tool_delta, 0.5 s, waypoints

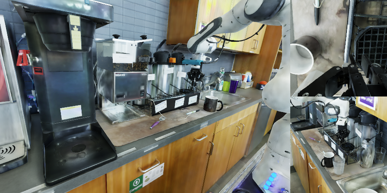R 373 180 1025, 0 100 -1, -64 1 77, 18. Camera 504, 1 27 96, 100 -5 0

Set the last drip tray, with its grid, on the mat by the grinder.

R499509536499500498499
